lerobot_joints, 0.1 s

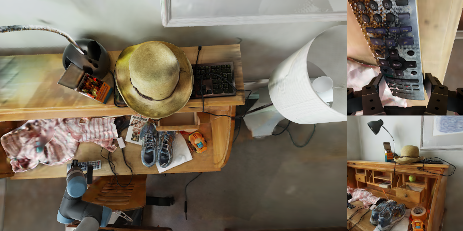R joints -197 -76 145 -160 -55 76, 408 161 47, 17 54 -82, -98 10 -14, 50. Camera 550 -417 1063, 13 0 -99, -4 -100 0
{"j1.pos": -197.2, "j2.pos": -75.9, "j3.pos": 145.4, "j4.pos": -159.9, "j5.pos": -55.3, "j6.pos": 76.3, "grip.pos": 59}

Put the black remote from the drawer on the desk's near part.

{"j1.pos": -196.2, "j2.pos": -71.6, "j3.pos": 145.7, "j4.pos": -164.4, "j5.pos": -55.6, "j6.pos": 77.2, "grip.pos": 12}
